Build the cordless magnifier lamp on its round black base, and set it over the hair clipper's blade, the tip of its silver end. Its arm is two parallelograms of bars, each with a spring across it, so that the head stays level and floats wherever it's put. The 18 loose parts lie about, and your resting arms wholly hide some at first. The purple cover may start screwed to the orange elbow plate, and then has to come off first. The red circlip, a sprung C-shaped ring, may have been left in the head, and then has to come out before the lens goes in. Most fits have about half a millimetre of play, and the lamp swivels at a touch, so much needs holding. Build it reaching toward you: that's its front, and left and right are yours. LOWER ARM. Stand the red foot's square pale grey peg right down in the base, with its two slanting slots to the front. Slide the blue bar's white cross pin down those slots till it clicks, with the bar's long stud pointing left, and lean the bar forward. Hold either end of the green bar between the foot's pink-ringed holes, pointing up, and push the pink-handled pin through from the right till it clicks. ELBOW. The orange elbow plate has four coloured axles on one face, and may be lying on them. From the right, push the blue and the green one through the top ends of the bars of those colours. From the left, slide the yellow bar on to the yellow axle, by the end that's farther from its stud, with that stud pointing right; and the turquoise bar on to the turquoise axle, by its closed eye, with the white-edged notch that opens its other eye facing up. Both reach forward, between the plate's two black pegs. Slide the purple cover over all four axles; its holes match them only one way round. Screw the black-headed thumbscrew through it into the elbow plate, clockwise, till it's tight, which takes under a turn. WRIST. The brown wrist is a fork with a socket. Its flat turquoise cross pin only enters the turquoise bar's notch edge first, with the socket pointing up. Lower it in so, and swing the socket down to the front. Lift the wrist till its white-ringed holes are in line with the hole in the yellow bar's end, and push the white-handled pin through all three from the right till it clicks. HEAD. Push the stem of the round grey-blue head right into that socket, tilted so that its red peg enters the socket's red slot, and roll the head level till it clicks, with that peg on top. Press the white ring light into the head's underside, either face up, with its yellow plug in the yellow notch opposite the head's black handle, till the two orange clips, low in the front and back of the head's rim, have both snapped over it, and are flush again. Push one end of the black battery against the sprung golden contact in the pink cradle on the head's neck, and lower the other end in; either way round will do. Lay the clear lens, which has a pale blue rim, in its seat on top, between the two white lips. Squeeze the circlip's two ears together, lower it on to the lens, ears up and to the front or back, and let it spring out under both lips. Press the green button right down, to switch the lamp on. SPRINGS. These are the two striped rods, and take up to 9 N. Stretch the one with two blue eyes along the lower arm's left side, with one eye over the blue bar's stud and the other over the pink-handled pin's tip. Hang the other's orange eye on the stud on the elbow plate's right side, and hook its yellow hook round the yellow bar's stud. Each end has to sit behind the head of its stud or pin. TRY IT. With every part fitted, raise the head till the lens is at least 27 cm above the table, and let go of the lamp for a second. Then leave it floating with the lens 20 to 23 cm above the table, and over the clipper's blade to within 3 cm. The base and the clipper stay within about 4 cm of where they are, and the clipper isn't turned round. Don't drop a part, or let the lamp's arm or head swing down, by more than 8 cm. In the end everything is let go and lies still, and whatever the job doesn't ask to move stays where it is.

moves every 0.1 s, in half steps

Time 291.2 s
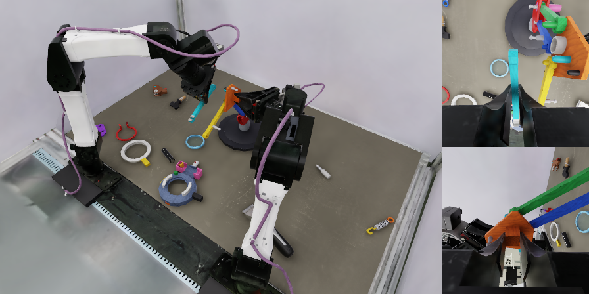C547 R511639433436501577500600499021 L488634430535576555584501446010

L530486482504514503491
L526486483504512501491
L526484481502510498491
L526484481502510498491
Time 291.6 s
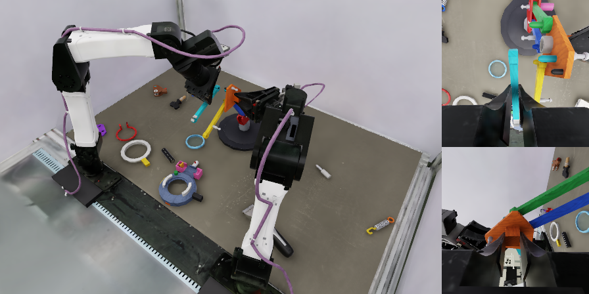C547 R511639433436501577500600499021 L491633428536576554582503443010

L526486483502508498491
L521486486502508498491
L517490489502506498491
L512490490502506498491
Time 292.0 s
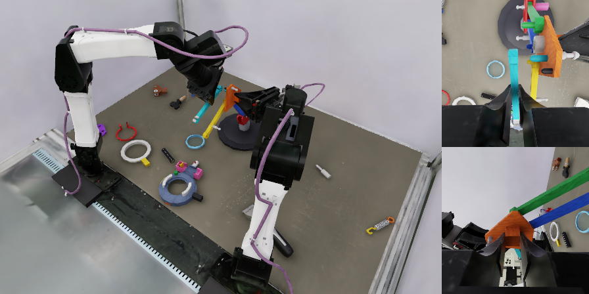C547 R511639433436501577500600499021 L492633427536576554581503441010

L512488492
L512488492
L512488492
L512490492
L507494495
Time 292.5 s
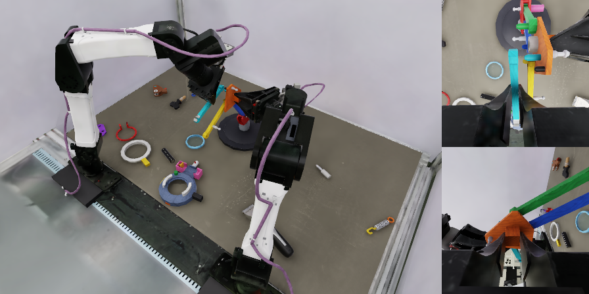C547 R511639433436501577500600499021 L494632426538575554580503440010

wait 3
L500500500
L500500498
L503500495
L506500493
L508500491
